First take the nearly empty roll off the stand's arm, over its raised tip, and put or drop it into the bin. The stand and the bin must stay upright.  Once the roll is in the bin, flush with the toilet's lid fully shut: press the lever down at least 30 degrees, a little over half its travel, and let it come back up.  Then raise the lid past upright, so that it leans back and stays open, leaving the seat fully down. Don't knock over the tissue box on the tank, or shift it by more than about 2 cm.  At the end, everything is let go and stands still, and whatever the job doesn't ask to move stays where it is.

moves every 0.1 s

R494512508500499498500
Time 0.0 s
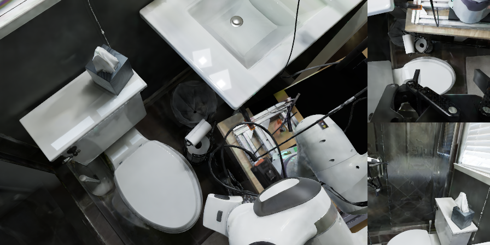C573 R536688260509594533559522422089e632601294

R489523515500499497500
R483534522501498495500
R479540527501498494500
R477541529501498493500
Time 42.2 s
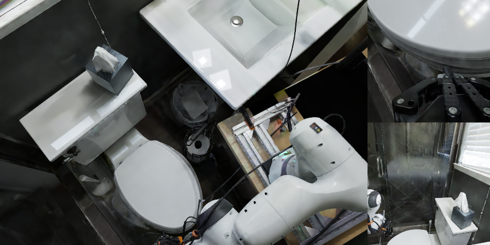C573 R474853217467579552593536504000e533700229

R502499510
R503499510
R503498510
R503496509
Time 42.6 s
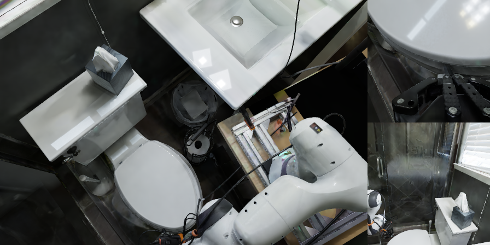C573 R475854220467578552593537505000e532699229

R502495508
R503495510
R504495513
R504495516
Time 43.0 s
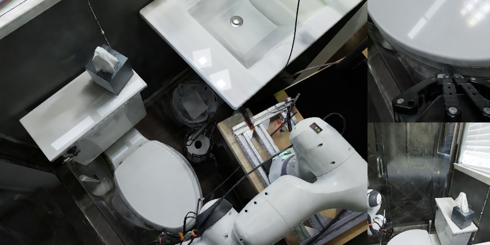C573 R475854220466579551593537505000e532699229

R505495517
R505496516
R505496515
R505497515
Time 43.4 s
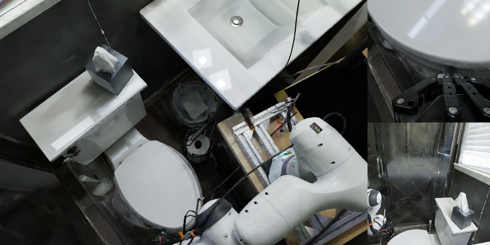C573 R474854220465579550593537505000e532698229

R505497515
R505497514
R505497514
R505498513502502498500
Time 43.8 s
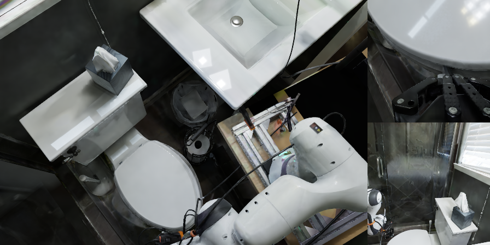C573 R474853221465580550593537505000e531697229

R505498513502502499500
R505498513503502499500
R505498513503502499500
R505498513503502499500
R505498513503502499500
R505498513503502499500
R505498513503502499500
R505498513503502499500
R506498515503502499500
R506498518503502499500
R506495518503502499500
R506492518503502499500
R506489518505500498500
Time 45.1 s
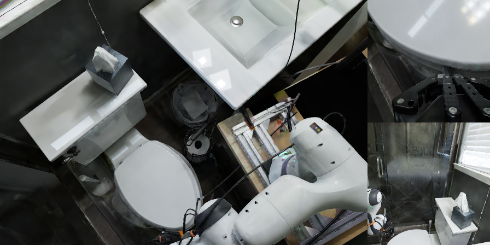C573 R474853221465580549593537505000e531697229

R506486518507499498500
R506483518512495497500
R506480518517492496500
R506476518522488495500
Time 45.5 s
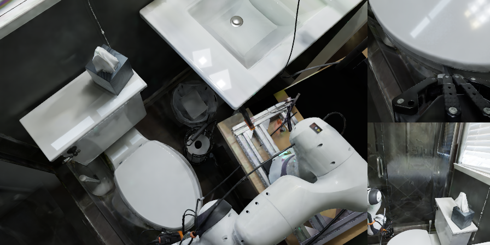C573 R474852221464578550593535512000e532696228

R506472519526486495500
R506469519528485495500
R505468520529485496500
R504464520528485496500
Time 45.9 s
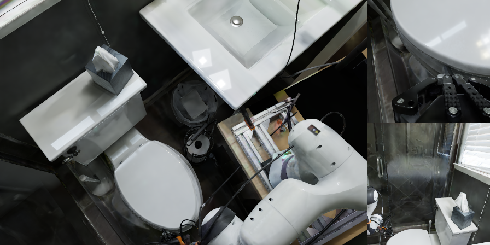C573 R475848221458570557591529531000e535695224

R502461521528485496500
R500455522528485495500
R499449523528485495500
R496441526528485496500
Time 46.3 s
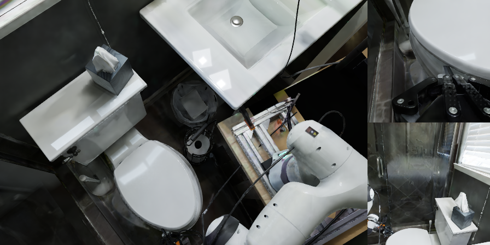C573 R475839222448558563583515554000e538692219

R494435528528485496500
R490429532523489498500
R486424532517494499500
R482420534512497499500
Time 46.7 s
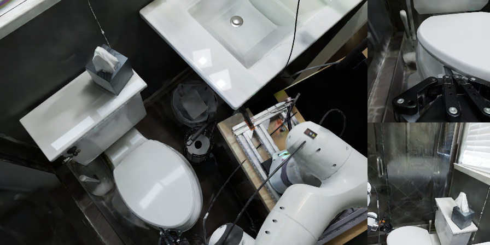C573 R473828226442549565576505565000e539684215

R485435531509500499500
R483435534507500500500
R480436539506501499500
R477433544505501499500
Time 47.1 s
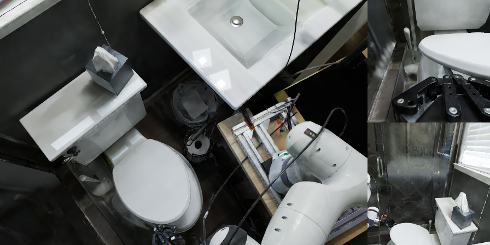C573 R467811231440545566575502566000e538670215

R472433551503502498500
R469433549
R466435544
R465437540
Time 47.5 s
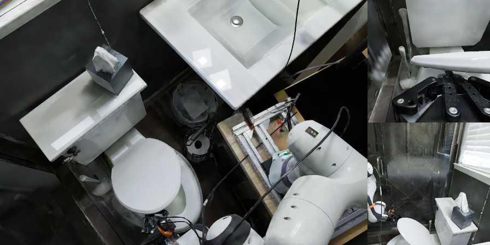C573 R457794249442544568576501564000e534654221

R463442539
R461446539
R462454535
R463461530
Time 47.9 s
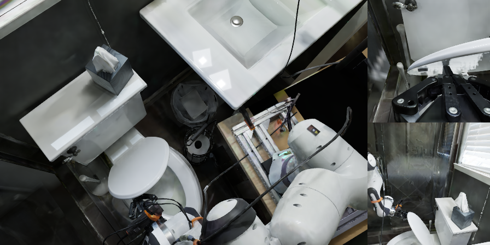C573 R447781263443544569577500564000e531644228

R465467524
R464471521
R463473520
R463476517
